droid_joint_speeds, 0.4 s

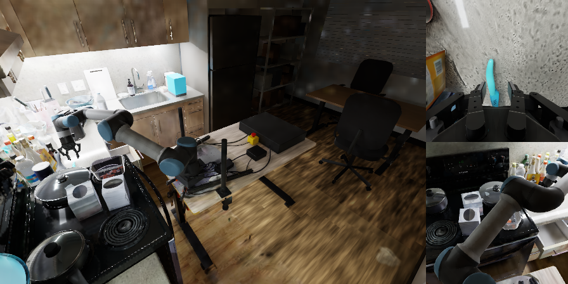R joints -247 -19 25 -80 -77 35, 497 -677 16, 10 35 -93, -97 24 -2, 39. Camera 568 789 885, -58 -58 -56, -71 71 0

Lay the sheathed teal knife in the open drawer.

[0.04, 0.02, -0.04, -0.01, -0.01, 0.09, 0.55]
